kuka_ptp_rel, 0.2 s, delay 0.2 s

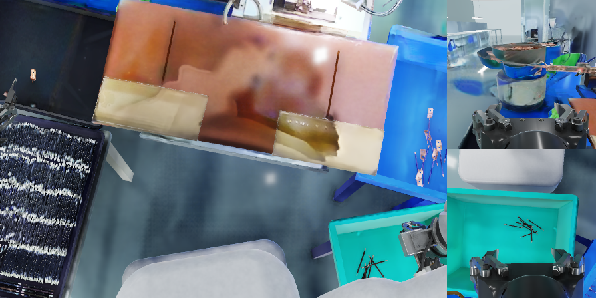R joints -79 -40 -25 125 17 4 -16, 97 -451 -78, -13 5 -99, 99 9 -12, 87. L joints 76 -45 -49 -121 -50 34 6, 541 326 154, 93 -25 -27, -26 -96 -1, 88. Camera 85 -47 1136, 25 -4 -97, -15 -99 0

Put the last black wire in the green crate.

END
